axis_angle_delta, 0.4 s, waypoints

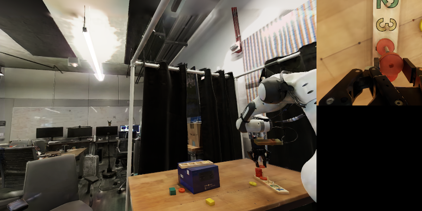R 488 -449 94, -1 1 -100, 51 86 0, 36. Camera -63 498 392, 91 -40 14, -39 -92 -4

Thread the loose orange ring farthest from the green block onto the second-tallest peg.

position: -0.6 0.4 0.4; rotation: -0.72 -0.52 0.46 0.8; gripper: 0.0
